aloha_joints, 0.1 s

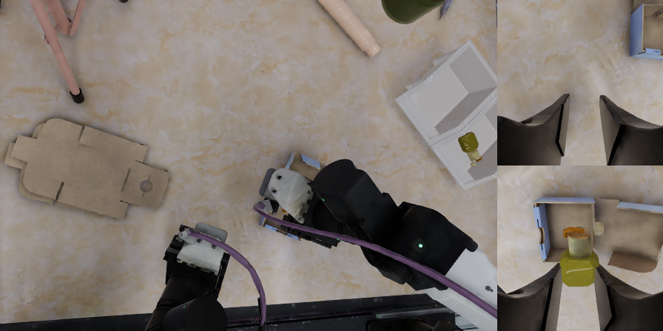R joints 44 101 76 -49 -6 -23, 252 -56 78, 10 27 -96, 93 -38 -1, 34. L joints -49 57 19 1 -13 -29, 203 112 57, 68 -42 -61, -33 -91 26, 34. Camera 302 199 703, 5 -24 -97, -1 -97 24
[-0.856, 1.002, 0.327, 0.010, -0.234, -0.514, 0.38, 0.770, 1.762, 1.325, -0.858, -0.106, -0.404, 0.37]

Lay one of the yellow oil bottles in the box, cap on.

[-0.843, 0.969, 0.309, 0.064, -0.194, -0.504, 0.37, 0.791, 1.767, 1.278, -0.803, -0.094, -0.367, 0.29]
